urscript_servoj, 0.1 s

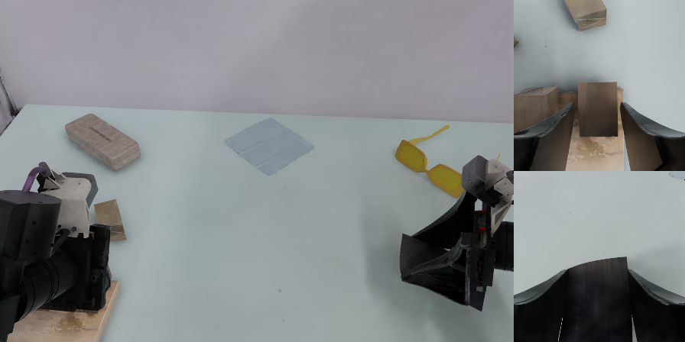R joints -6 95 42 5 -69 -46, 337 -190 96, 33 90 -27, 94 -34 -1, 61. L joints -16 73 25 7 -11 -7, 306 249 55, 77 -2 -64, -4 -100 -2, 49. Camera -34 7 565, 75 3 -67, 5 -100 1
servoj([-0.1079, 1.6590, 0.7287, 0.0831, -1.2052, -0.7977]) # right
rq_move(77) # right
servoj([-0.2853, 1.2725, 0.4292, 0.1299, -0.1967, -0.1283]) # left
rq_move(111) # left

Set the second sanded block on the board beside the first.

rq_move(129) # right
servoj([-0.2832, 1.2584, 0.4458, 0.1970, -0.2020, -0.1312]) # left
rq_move(104) # left
